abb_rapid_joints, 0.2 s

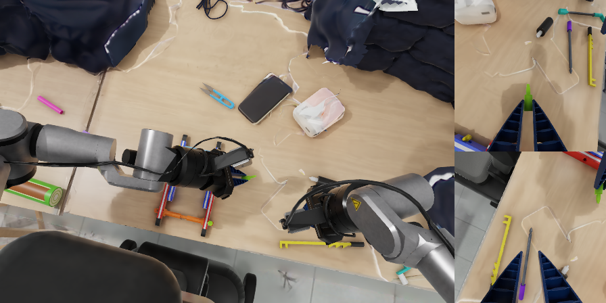R joints -68 -96 84 -116 76 -58 1, 259 -299 123, -13 22 -97, 86 50 0, 22. L joints -59 34 -77 -103 -135 -35 -123, 315 -128 70, 19 -68 -70, -85 -47 23, 12. Camera 189 -120 911, 21 6 -98, 26 -97 0
T_ROB_R: MoveAbsJ [-67.7,-95.6,84.1,-115.9,76.1,-57.6,0.8], vmax, fine, tool0;
T_ROB_R: g_MoveTo 22.1;
T_ROB_L: MoveAbsJ [-58.8,33.8,-77.3,-102.7,-134.9,-34.9,-122.8], vmax, fine, tool0;
T_ROB_L: g_MoveTo 11.6;

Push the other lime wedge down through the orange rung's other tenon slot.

T_ROB_R: g_MoveTo 22.9;
T_ROB_L: MoveAbsJ [-61.7,36.4,-74.8,-108.0,-133.2,-38.5,-124.8], vmax, fine, tool0;
T_ROB_L: g_MoveTo 0.0;
